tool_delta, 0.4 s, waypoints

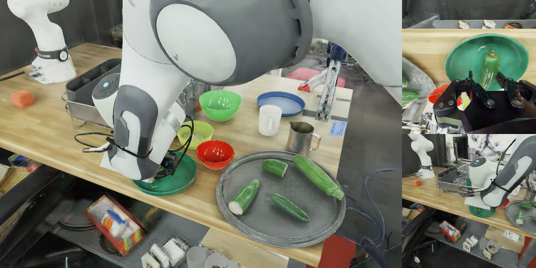R -110 569 673, 20 91 35, -89 2 45, 59. Camera 602, 0 56 83, 100 0 0

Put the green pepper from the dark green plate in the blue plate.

R503510508497500500499
